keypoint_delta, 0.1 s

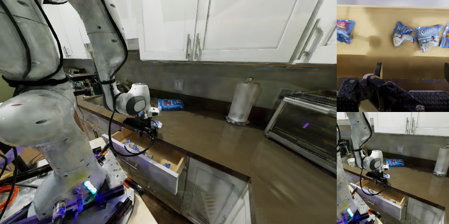R -132 455 523, 2 100 0, -87 1 49, 88. Camera 448, 1 45 89, 100 -1 0

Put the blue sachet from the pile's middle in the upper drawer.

R500436506505502516489500479
